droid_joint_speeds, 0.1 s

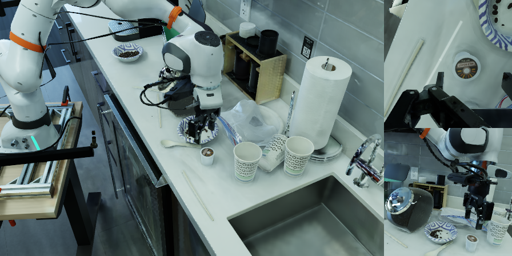R joints -144 -37 117 -103 37 117 -2, 606 -198 118, 0 0 -100, 64 77 0, 76. Camera 506 -1091 921, 5 76 -65, 100 -6 0

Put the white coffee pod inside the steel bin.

[0.02, -0.02, -0.03, -0.01, 0.02, 0.00, -0.01, 0.15]
